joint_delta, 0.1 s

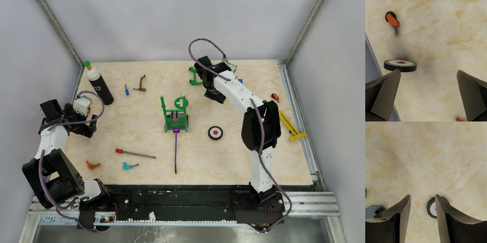R joints 28 116 106 -65 31 54, 415 -169 133, 41 -35 -84, -55 -83 8, 36. L joints 29 77 47 -23 26 46, 313 419 99, 68 -12 -72, -36 -91 -19, 88. Camera -158 -46 946, 49 4 -87, 1 -100 -4

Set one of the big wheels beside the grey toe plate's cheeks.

R500500500500500500501 L588502465596649632501
